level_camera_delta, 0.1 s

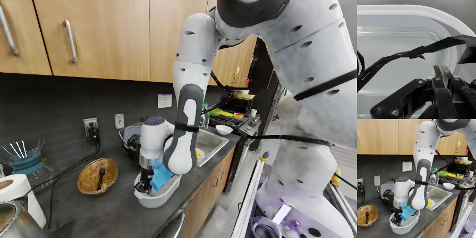R -103 468 375, -9 99 6, -58 0 -81, 8. Camera 640, 2 31 95, 100 -7 0

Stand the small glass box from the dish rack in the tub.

R500503500500500500492
